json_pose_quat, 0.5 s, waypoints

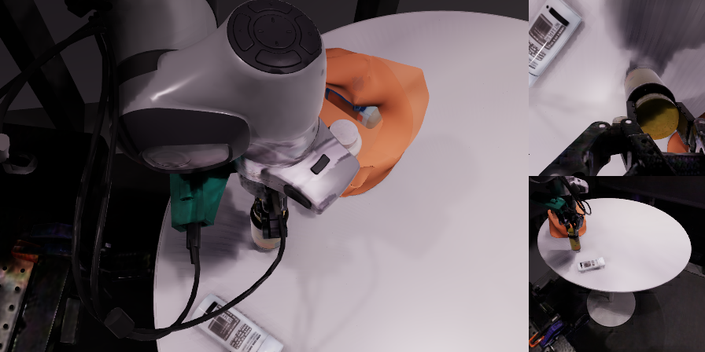R 476 135 109, 0 0 -100, -21 98 0, 40. Camera 505 -135 801, -5 41 -91, 99 13 0
{"arm": {"position": [0.476, 0.135, 0.109], "rotation": [0.001, -0.108, 0.994, -0.001], "gripper": 0.040}}

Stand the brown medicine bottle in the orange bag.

{"arm": {"position": [0.486, 0.182, 0.244], "rotation": [0.002, -0.108, 0.994, 0.001], "gripper": 0.000}}
